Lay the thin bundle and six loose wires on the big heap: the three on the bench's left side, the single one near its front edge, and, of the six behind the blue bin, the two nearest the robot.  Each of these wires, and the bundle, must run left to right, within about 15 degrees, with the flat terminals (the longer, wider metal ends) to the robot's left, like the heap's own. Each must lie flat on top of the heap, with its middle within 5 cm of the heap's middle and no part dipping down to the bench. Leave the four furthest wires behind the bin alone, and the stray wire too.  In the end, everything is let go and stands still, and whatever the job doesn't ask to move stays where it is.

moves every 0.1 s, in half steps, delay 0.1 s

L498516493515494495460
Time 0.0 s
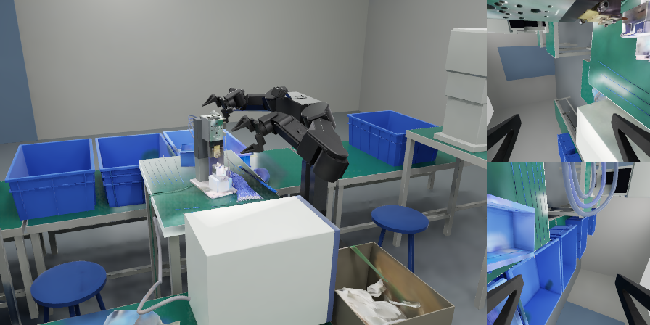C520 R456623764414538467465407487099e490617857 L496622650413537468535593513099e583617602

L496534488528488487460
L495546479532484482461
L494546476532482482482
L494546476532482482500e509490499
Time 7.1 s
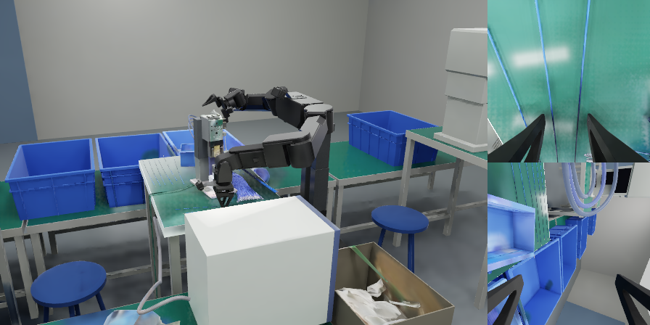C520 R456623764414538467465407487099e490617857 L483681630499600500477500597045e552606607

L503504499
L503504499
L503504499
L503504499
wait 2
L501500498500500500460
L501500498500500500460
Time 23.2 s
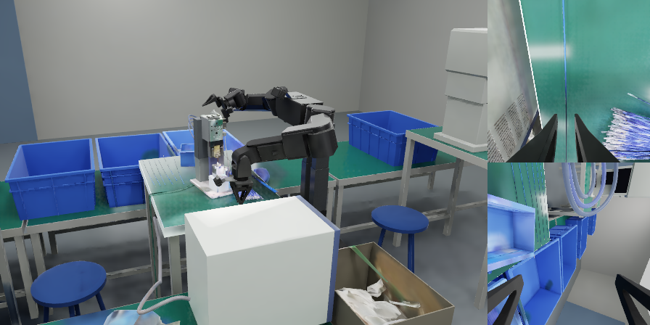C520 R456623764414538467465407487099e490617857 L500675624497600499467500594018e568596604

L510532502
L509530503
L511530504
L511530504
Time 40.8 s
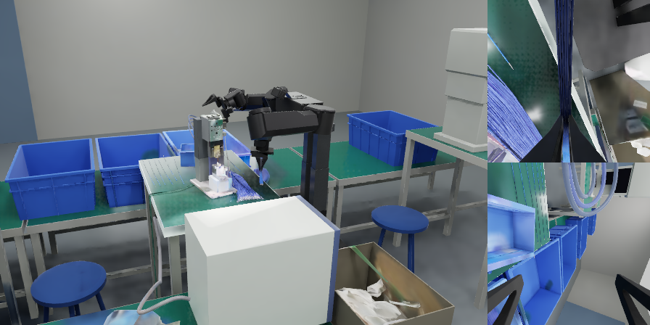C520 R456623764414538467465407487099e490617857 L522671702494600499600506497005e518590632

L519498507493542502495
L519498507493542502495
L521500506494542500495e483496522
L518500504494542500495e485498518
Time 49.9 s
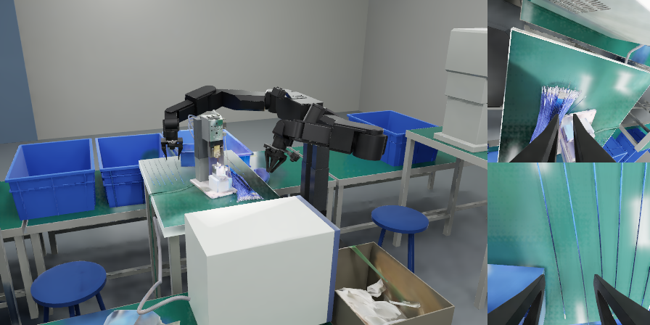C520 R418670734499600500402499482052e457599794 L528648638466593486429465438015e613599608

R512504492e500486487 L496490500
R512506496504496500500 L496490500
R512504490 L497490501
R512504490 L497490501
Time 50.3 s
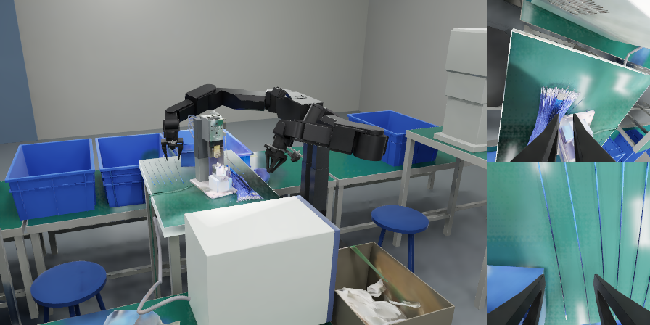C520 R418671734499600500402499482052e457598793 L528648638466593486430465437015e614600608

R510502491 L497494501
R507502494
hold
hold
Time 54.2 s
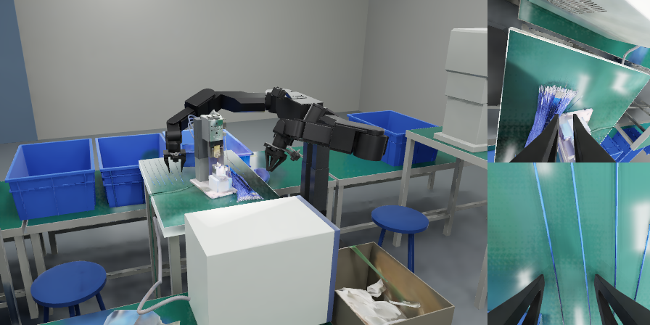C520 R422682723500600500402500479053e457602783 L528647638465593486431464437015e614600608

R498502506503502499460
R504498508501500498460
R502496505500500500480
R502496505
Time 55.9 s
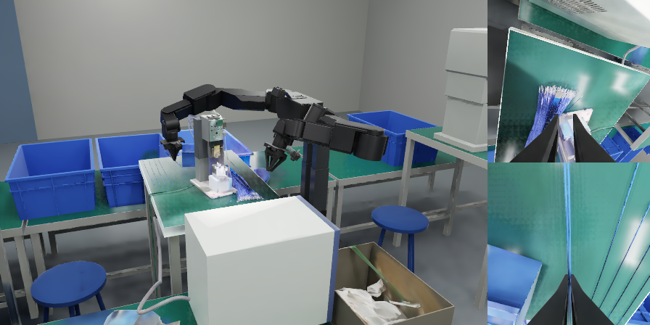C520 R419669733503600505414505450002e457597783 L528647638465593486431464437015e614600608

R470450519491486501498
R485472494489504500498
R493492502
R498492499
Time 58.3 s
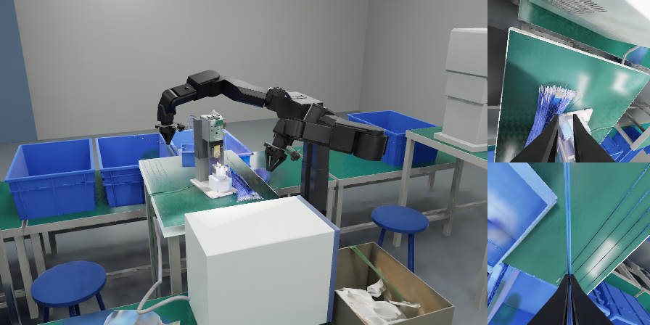C520 R411655747499600498441498419002e462580789 L528647638465593486431464437015e614600608

R545512562506460496498
R553510552506458496498
R557510549505460498498e516498577
R564510541503460497498e516508583
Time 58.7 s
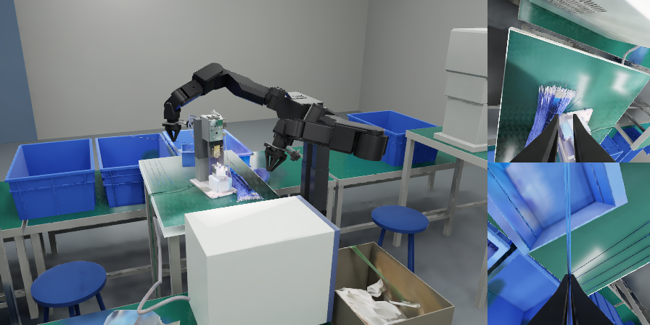C520 R416655759498600501470500405002e466573802 L528647638465593486431464437015e614600608

R575514528496460492498
R576512520501458496498
R575502515501458498498
R577504516500458500498e519512563
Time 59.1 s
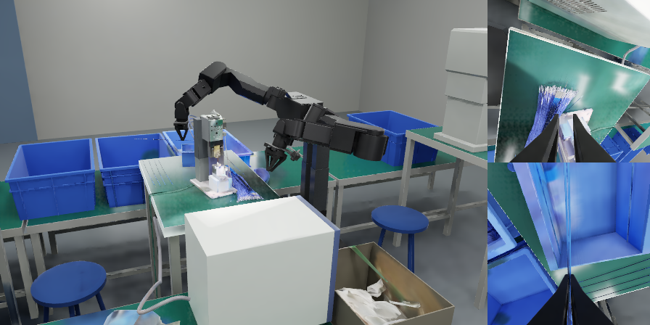C520 R427655763498600499497499400002e469573815 L528647638465593486431464437015e614600608

R582508520503460499498e519522565
R591510508498460495498
R592516506501456496498
R591510515503458497498
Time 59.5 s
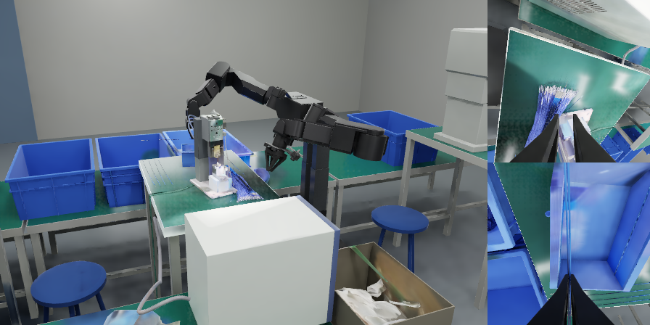C520 R441654765496600499525500403002e474574826 L528647638465593486431464437015e614600608

R588504522503460499498e524520556
R559506518501476496498e511532545
R565512514496476492498
R573516521502468494498
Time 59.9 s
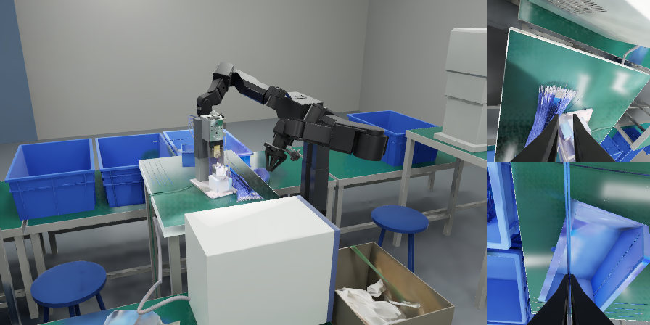C520 R452653767495600498546501411002e478575834 L528647638465593486431464437015e614600608

R564514522504476495498
R562508523501476496498e519526541
R566508524501466498498e523532547
R563514521498476493498
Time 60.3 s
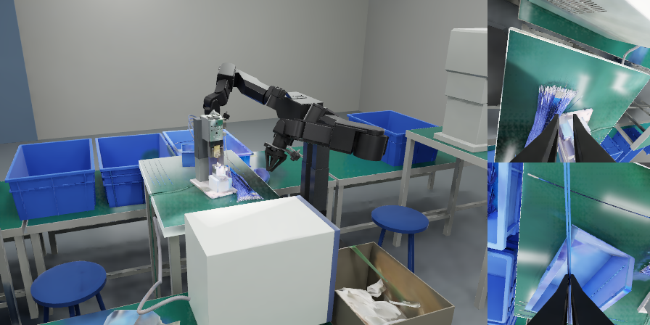C520 R462653770495600499563502422002e481577839 L528647638465593486431464437015e614600608

R564520522503476493498
R570516520504466495498
R582518520504460495498
R576514513501460496498e515526529
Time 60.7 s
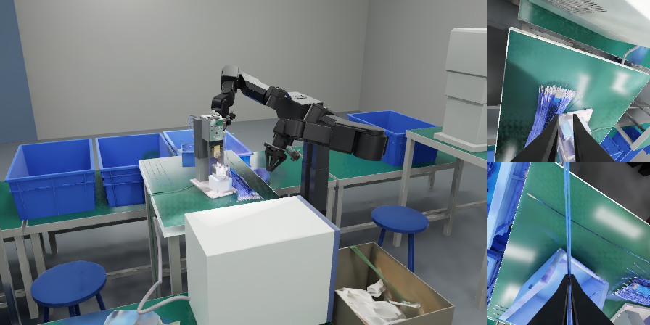C520 R473655773497600499578501437002e484580845 L528647638465593486431464437015e614600608

R569514498501460496498e499522508
R567518487500460494498
R562520472501458496498
R557520457503458497498
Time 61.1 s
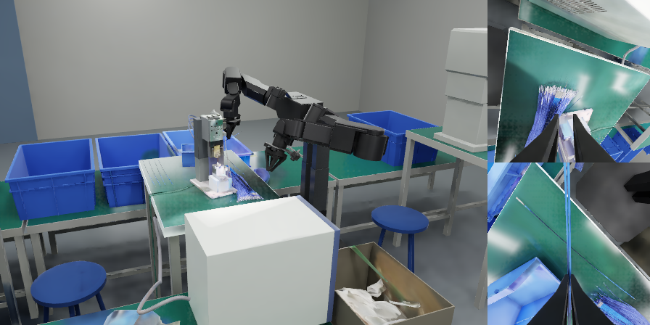C520 R484656772498600498591501459002e484582845 L528647638465593486431464437015e614600608

R551520442505454498498
R543520435503456499498
R532518454503470499498
R528516453503476499498
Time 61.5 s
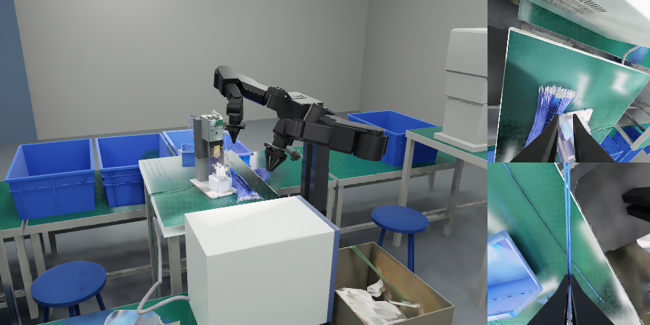C520 R491658761497600499599503484002e474579830 L528647638465593486431464437015e614600608

R526516441500474500498
R526516431501468503498
R516516429500474504498
R510514427500478504498
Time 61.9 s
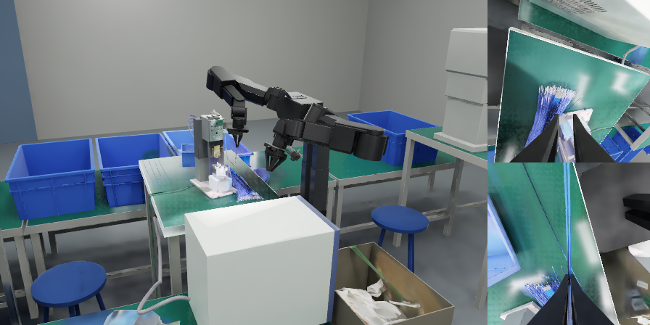C520 R494660749494600497600506501002e467578813 L528647638465593486431464437015e614600608

R509516424500478504498
R508512450501486503498
R506512451501490503498
R503512439500488504498
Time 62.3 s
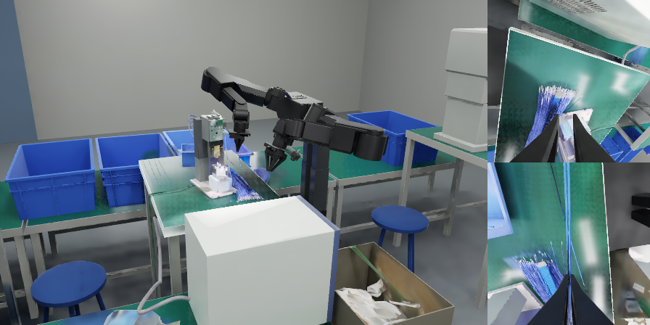C520 R495661737490599496599510512002e463577796 L528647638465593486431464437015e614600608

R504516420499482508498
R504514448499488504498
R504516455501492503498
R500518442500492506498
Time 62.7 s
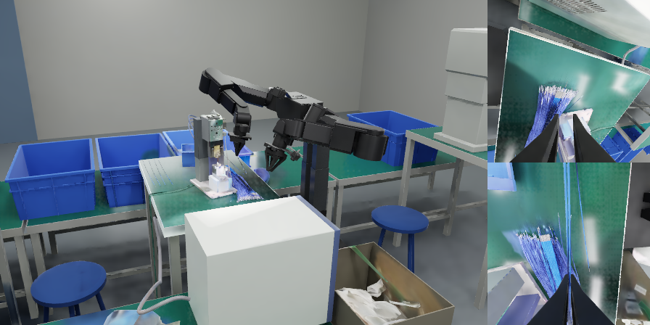C520 R494662726485599494597516520002e463577784 L528647638465593486431464437015e614600608

R501520422499488508498
R508518450501490503498
R502522454500494504498
R500528442500494506498
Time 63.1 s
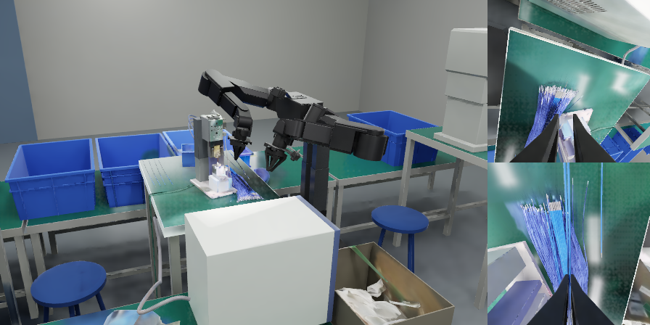C520 R493663714480598492594521525002e464577773 L528647638465593486431464437015e614600608

R506536432502492507498
R506532455502494505498
R503530469503496503498
R502530471501496503498
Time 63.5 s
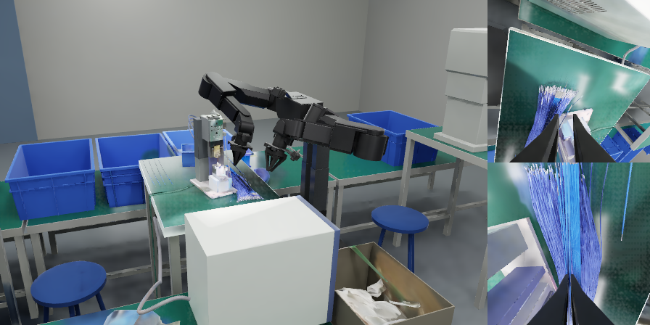C520 R493665703475596489592527528002e466579762 L528647638465593486431464437015e614600608

R507534469
R510532478504496501498
R506528483
R509524486
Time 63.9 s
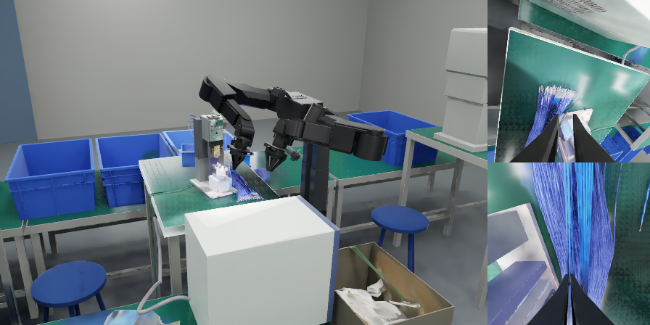C520 R492669697472595488590531530002e467581756 L528647638465593486431464437015e614600608

R509524488503496499498
R508522490e495530485
R510524491e494532487
R512524490501498498498
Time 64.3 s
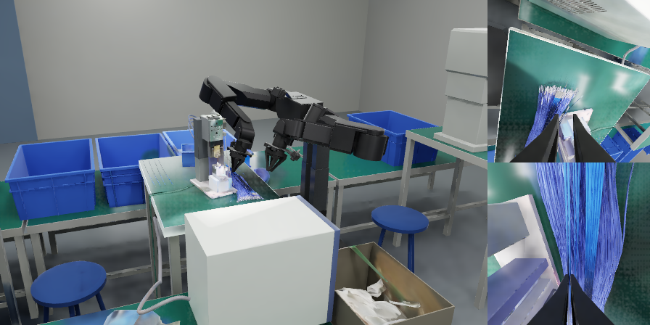C520 R491671695470595488590532531002e468582753 L528647638465593486431464437015e614600608

R512516490
R514514497
R511514500
R510512502
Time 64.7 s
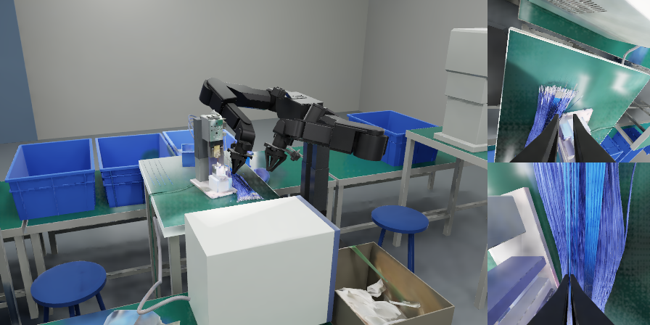C520 R491671693470595488589532532002e468584752 L528647638465593486431464437015e614600608

R510512502
R510510502
R506506500
R504504501
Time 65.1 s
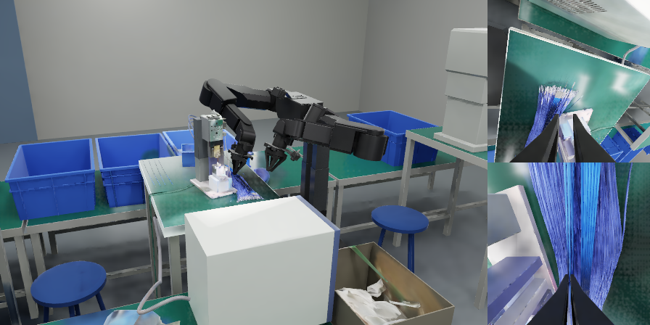C520 R492672693471595488589531532002e467585751 L528647638465593486431464437015e614600608

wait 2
R502504507
R502506511
R501506513
R502504511
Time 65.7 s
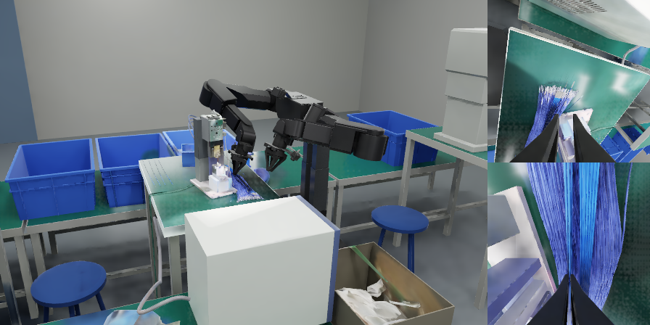C520 R492673693470595488589532532002e467586751 L528647638465593486431464437015e614600608

R500500506
R498500506
R498500506
hold
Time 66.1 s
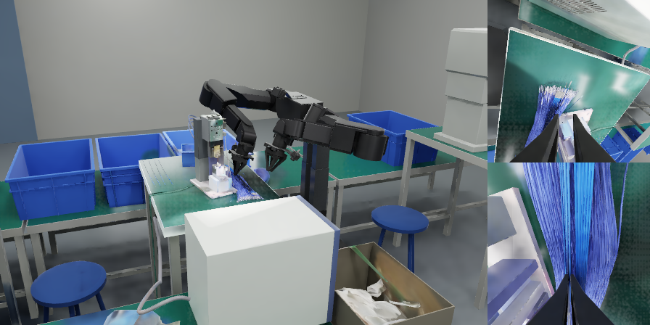C520 R493674694471595488589532533002e467586751 L528647638465593486431464437015e614600608

hold
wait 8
R500496500502500501514
R500494500502500501508
R499482497502500501506
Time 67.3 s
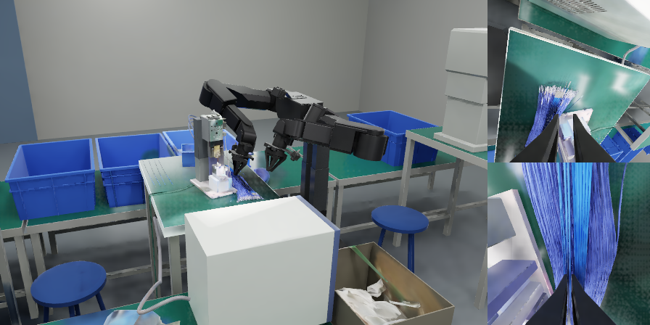C520 R493674694471595488589531533004e467586751 L528647638465593486431464437015e614600608

R499472497
R502464524501500496500
R503456550501500492500
R501462554501500492500
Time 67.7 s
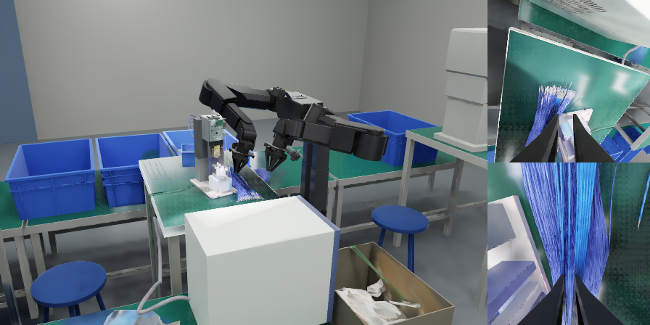C520 R494672696473596490590529533011e467585753 L528647638465593486431464437015e614600608

R501474556503498493500
R502484563503496491500
R497486561503498493500
R492490561503500493500e495480564
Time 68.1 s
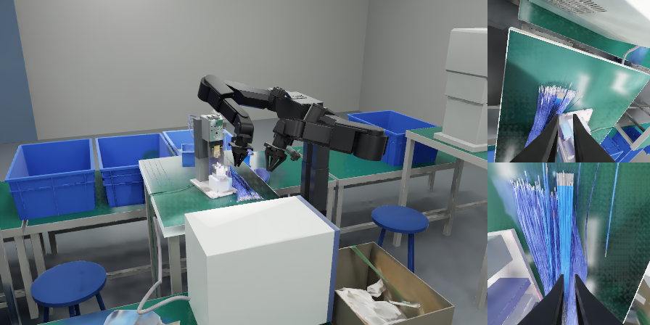C520 R494669710481598493592520535011e463583767 L528647638465593486431464437015e614600608

R495496564503498491500e496484567
R490498567505500491500
R488498566505502491500
R491500563503500491500
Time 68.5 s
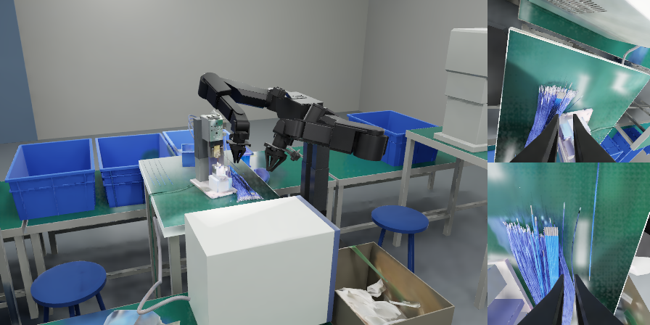C520 R494669723489599495593512536011e461582781 L528647638465593486431464437015e614600608

R492500561503500491500e497510578
R490496537e497512554
R495498524501500498500
R504500523502496494500
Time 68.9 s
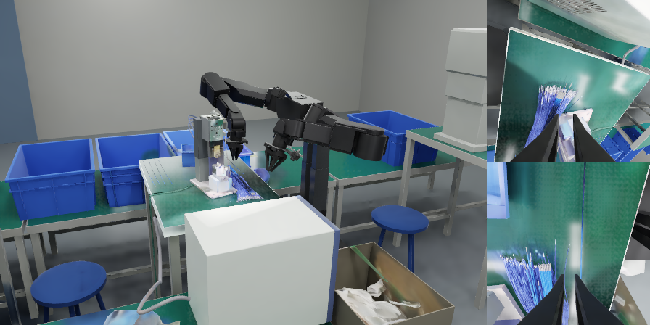C520 R492670733494600498594507535011e461584794 L528647638465593486431464437015e614600608

R500500528502498494500
R495500524e502516541
R499500521501500496500e500518534
R504500512498500493500
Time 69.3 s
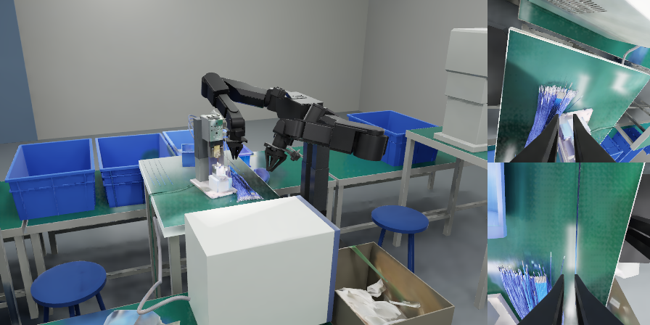C520 R492671739497600500593503537011e461585800 L528647638465593486431464437015e614600608

R498496510
R498496510
R500498513501500498500
R499498508
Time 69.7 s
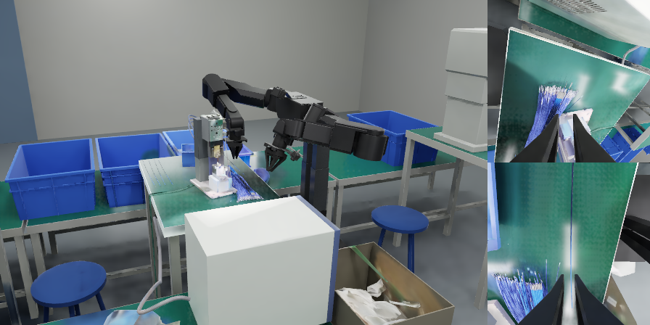C520 R492671742499600500593501537011e461587804 L528647638465593486431464437015e614600608

R499498504
Re500506506
hold
hold
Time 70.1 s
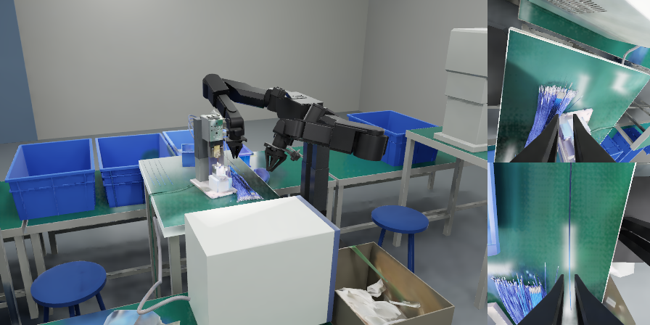C520 R492671743499600500593500536011e461587806 L528647638465593486431464437015e614600608

R500496496
R499496497
R499496497
hold
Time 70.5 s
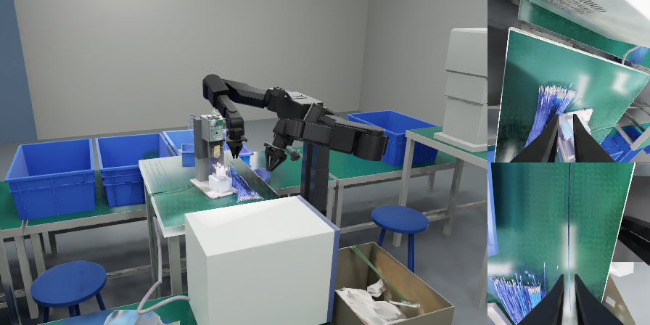C520 R492671743500600500593500536011e461588806 L528647638465593486431464437015e614600608

hold
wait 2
R500518500500500500509
R500532500500500500509
R504538501501500496506
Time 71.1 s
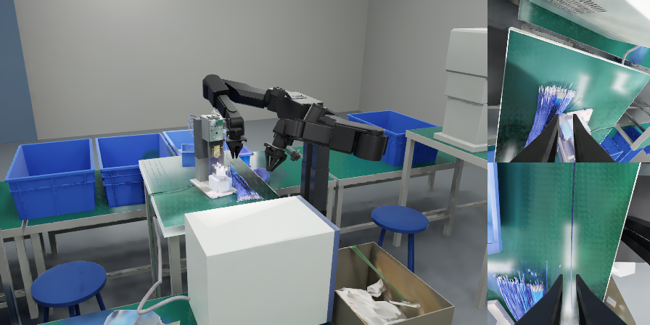C520 R492672742498600499593502537016e461589806 L528647638465593486431464437015e614600608

R505536504
R498532499e493536497
R499530502e492538499
R503524499
